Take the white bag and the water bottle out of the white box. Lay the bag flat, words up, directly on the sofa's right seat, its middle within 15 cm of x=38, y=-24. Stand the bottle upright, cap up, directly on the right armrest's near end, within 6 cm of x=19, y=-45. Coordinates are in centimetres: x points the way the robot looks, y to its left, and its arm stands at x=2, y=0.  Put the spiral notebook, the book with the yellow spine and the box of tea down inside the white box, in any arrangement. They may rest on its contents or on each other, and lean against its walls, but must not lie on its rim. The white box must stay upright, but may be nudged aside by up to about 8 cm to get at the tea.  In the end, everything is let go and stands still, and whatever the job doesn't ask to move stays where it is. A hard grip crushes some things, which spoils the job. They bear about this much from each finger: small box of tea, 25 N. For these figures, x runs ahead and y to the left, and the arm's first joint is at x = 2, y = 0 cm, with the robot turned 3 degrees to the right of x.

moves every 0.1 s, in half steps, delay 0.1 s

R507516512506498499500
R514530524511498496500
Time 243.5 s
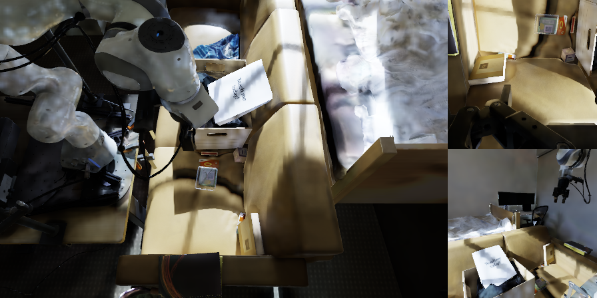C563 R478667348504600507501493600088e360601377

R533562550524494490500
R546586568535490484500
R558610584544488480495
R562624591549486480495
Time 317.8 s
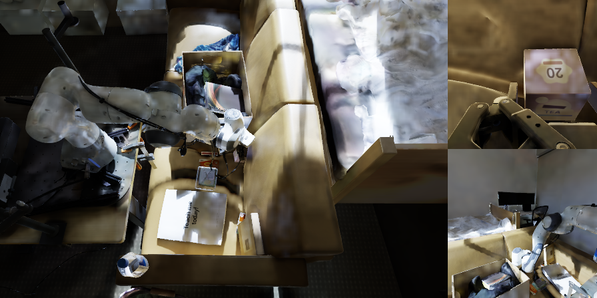C563 R522845418515599493486509599076e450695381

hold
hold
R498496501
R497496502
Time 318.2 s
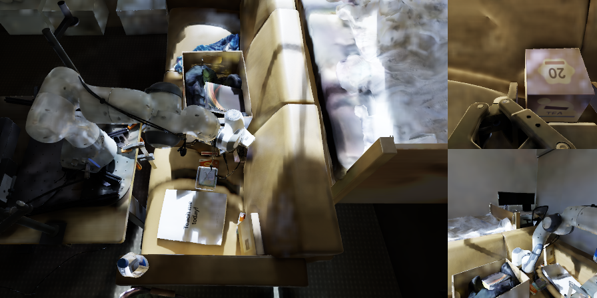C563 R522845418515599493486509599076e450696381

R497496502
R497496502
R497496502
R496498500
R497498499
R497498499
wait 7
R499496498500500500475
R499498498500500500475
R499498498500500500477
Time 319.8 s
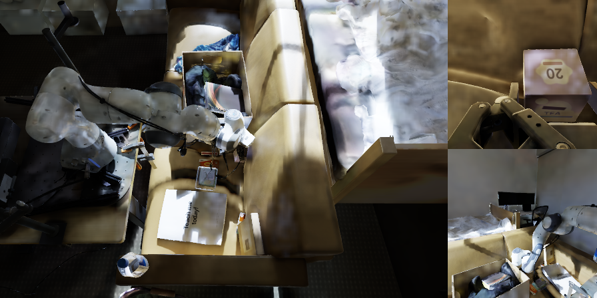C563 R522845418515599493486509599064e450695381

R499500498500500500487
hold
hold
hold
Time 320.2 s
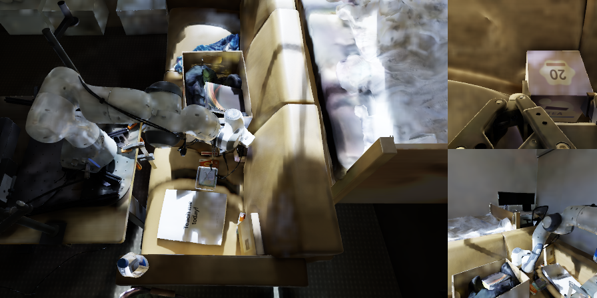C563 R521845418515599493486509599051e450694381

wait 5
R495490496
R489480493
R482468490
R479456489
R478444487504500502500
R476434487509500507500
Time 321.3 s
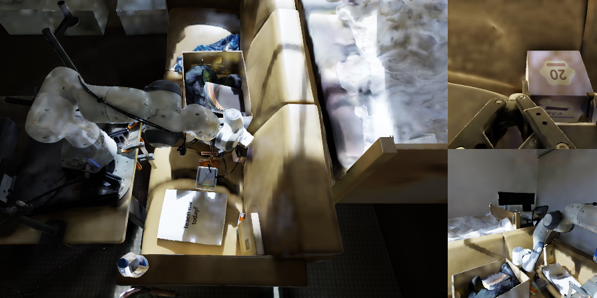C563 R518841417513599493486509599051e450690378

R469420484515500514500
R463408485522500522500
R463416485522500522500
R467426487519498519500
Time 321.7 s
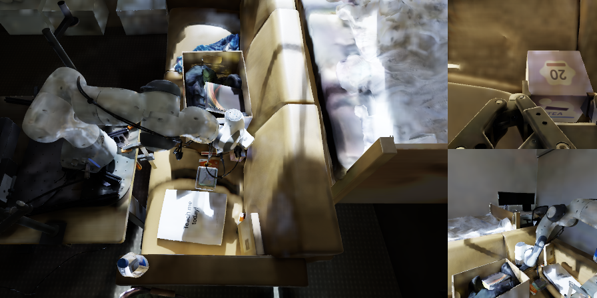C563 R515831413505600501487500599051e450682370

R476452496512498512500
R485472507506498506500
R493486511
R499492514
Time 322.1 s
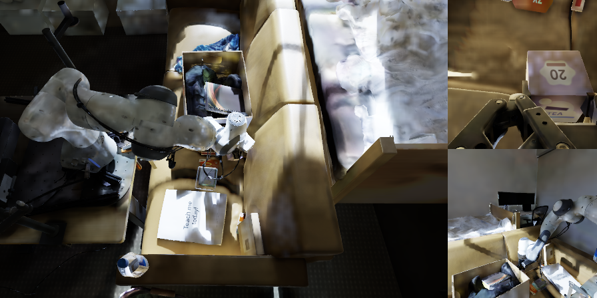C563 R511826411500600506487494599051e448677362

R504492511
R510490508
R510492505
R508494502
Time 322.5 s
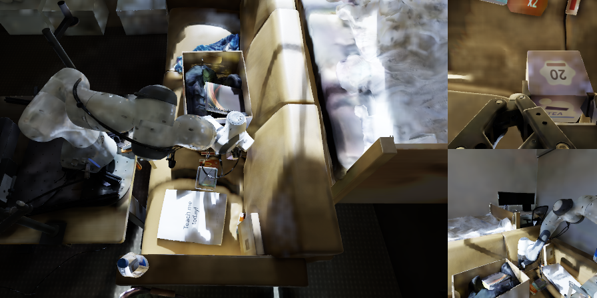C563 R511826413500600507487493599051e448676362

R505498501
hold
hold
R502504496
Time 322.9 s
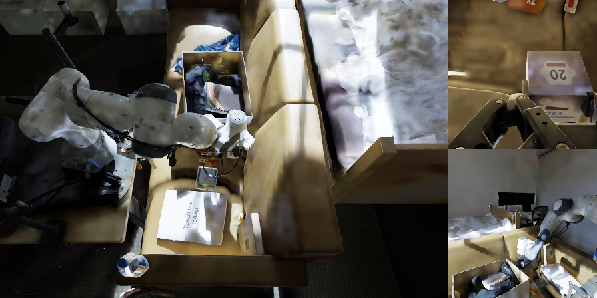C563 R512825413500600506487494599051e449676363

R502504496
R502504496
R503502498
R503502498
R502504499
R502504499
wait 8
R498482501
R496460500501502502500
R491416501501504502500
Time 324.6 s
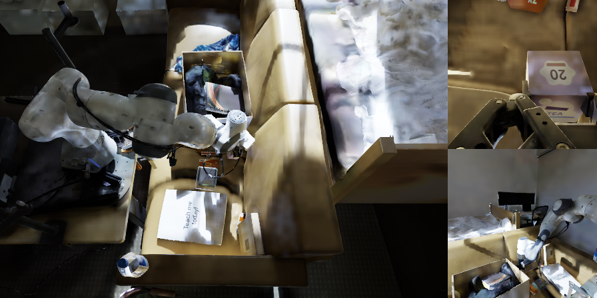C563 R512825413500600506487494599051e448675363

R487372501501506502500
R476332498499508503500
R465306493497510502500
R455296487495512503500
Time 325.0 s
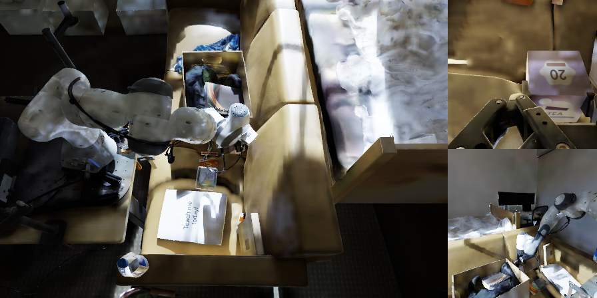C563 R515808415501600508490492599051e445663360

R446296484495514503500
R440302489493516504500
R439306495493520504500
R436326529493532504500
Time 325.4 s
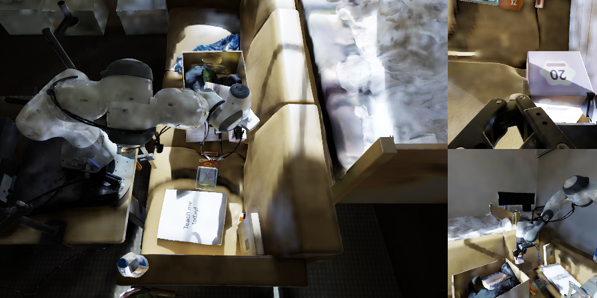C563 R513779417500600509497491600051e437643359

R435344560490546503500
R435388597490558503500
R440424625489568504500
R444460641489574504500
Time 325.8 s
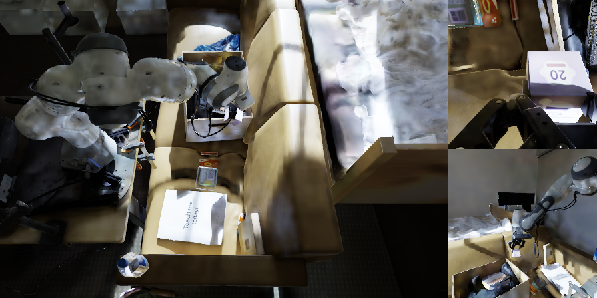C563 R506760432500600508522492597051e431631366

R454480649490576503500
R466490646489578502500
R477494644491580501500
R482494646491580501500
